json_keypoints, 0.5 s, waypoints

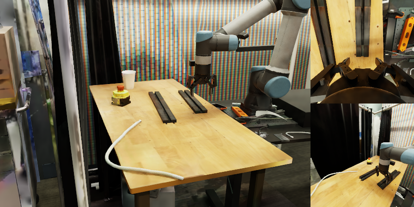R 373 111 94, 0 0 -100, -100 1 0, 84. Camera 836 1434 530, -16 -93 -33, -98 17 0
{"arm": {"points": [373.6, 110.2, 214.2, 425.6, 110.3, 94.1, 321.2, 110.9, 94.3]}}

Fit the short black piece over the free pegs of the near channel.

{"done": true}
